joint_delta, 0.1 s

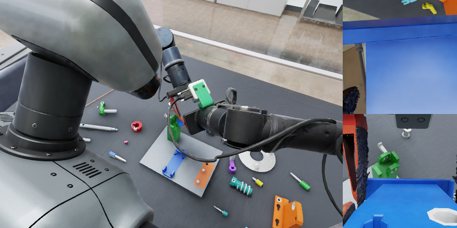R joints 42 134 -26 -47 -70 61, 354 -78 274, 52 55 -65, 79 -60 12, 71. L joints -37 161 -89 -44 56 -101, 372 -60 256, -45 -70 -56, 76 -63 18, 76. Camera 4 -197 696, 57 33 -76, 50 -87 0

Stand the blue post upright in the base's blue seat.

R500500500500500500459 L479481478469531523499
